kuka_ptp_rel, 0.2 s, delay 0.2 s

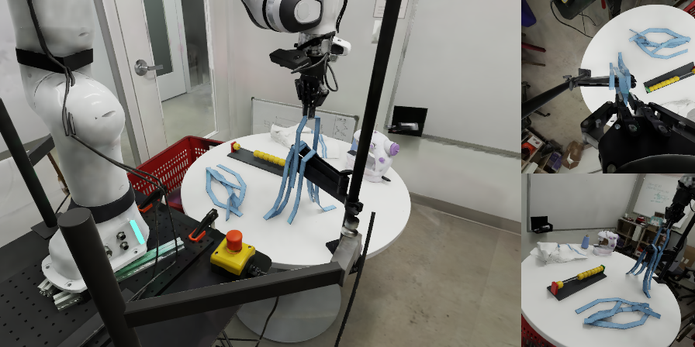R joints -12 7 -13 -122 1 128 5, 504 -240 368, -1 0 -100, 50 87 0, 19. Camera -259 -560 687, 71 45 -54, 53 -85 0

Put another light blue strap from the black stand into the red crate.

PTP_REL {A1 0.27, A2 -2.45, A3 0.19, A4 5.63, A5 -0.59, A6 -8.01, A7 0.65}
GRIP(0.2)
